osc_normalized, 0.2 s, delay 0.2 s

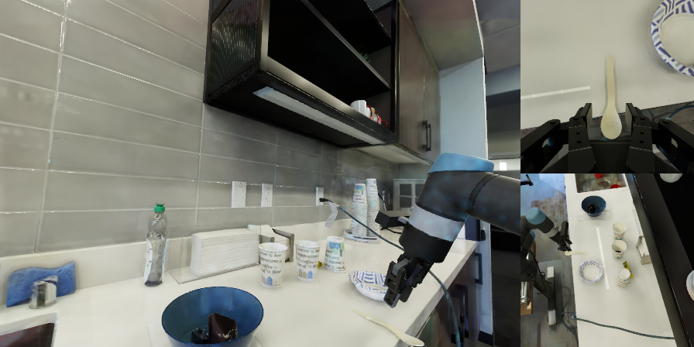R 311 78 82, 36 -2 -93, -5 -100 0, 40. Camera 104 584 288, 82 -56 8, -57 -82 5

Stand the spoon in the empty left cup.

[0.000, 0.000, 0.000, 0.000, 0.000, 0.000, 0.05]
